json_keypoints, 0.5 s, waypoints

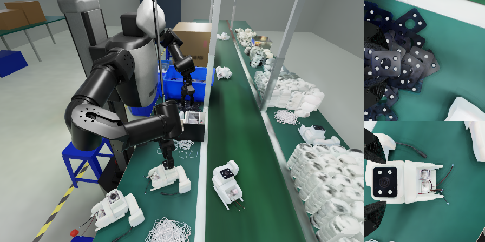R 209 -305 121, 1 0 -100, -49 87 -1, 64. L 238 340 32, 3 -2 -100, -94 -35 -2, 44. Camera 347 -840 819, -10 78 -62, 99 13 0
{"right": {"points": [207.8, -304.6, 241.3, 229.5, -341.1, 121.6, 188.3, -268.2, 121.1]}, "left": {"points": [234.2, 341.7, 152.4, 207.7, 328.7, 31.7, 268.1, 351.0, 33.2]}}

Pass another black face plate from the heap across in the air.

{"right": {"points": [208.9, -304.4, 241.2, 229.9, -341.2, 121.4, 187.9, -268.1, 121.1]}, "left": {"points": [235.8, 341.7, 154.3, 212.8, 329.8, 33.6, 267.3, 349.6, 35.2]}}
